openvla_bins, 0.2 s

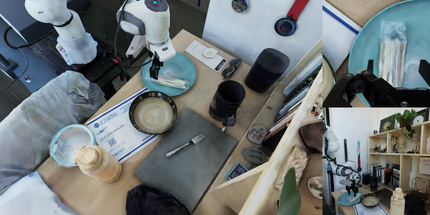R -14 -162 930, 0 45 89, 29 -85 43, 72. Camera 826, -1 -45 -89

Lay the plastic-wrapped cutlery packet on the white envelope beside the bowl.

128 134 141 128 128 128 210
